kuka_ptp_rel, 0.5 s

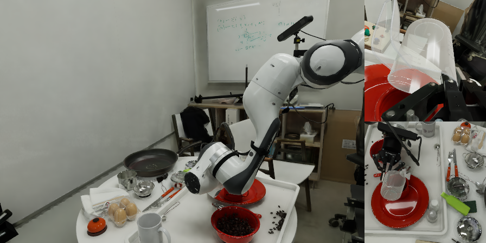R joints -3 60 14 -88 -77 84 -48, 575 -166 150, -20 -95 -22, -93 11 35, 7. Camera 312 746 607, 50 -83 -26, -86 -50 -5

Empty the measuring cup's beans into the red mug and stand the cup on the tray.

PTP_REL {A1 -5.65, A2 -7.47, A3 3.81, A4 -5.76, A5 4.48, A6 8.75, A7 -0.06}
GRIP(0.0)
